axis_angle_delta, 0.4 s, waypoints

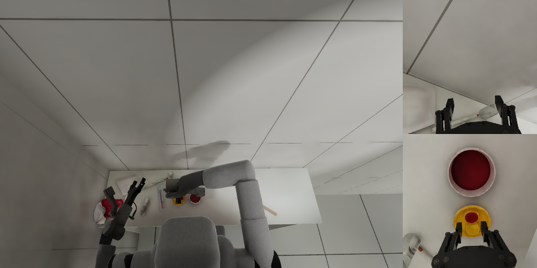R 297 78 34, 0 0 -100, -100 -2 0, 34. L 364 285 125, 94 -25 -24, -2 -73 69, 71. Camera 60 -14 1192, 48 -3 -88, -3 -100 2

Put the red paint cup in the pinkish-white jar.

right position: -0.2 0.4 -1.2; rotation: 0.18 0.97 0.14 0.2; gripper: 3.3
left gripper: 7.2
